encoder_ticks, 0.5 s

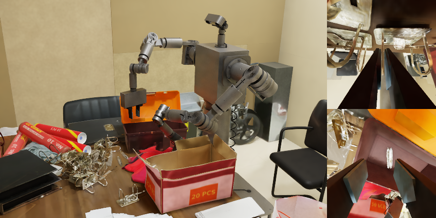R joints 4 98 132 55 127 -55 -60, 457 -160 204, 0 1 -100, -94 -34 0, 41. L joints -130 -102 166 -54 -76 93 -70, 231 100 62, -65 -9 -75, 14 -99 0, 4. Camera 942 1680 934, -32 -88 -34, -94 34 0
2096,3166,3552,2678,3491,1423,1366,41,567,886,3934,1429,1186,3109,1249,4

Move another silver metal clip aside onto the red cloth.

2096,3166,3552,2678,3491,1423,1366,40,568,886,3932,1425,1190,3111,1244,33
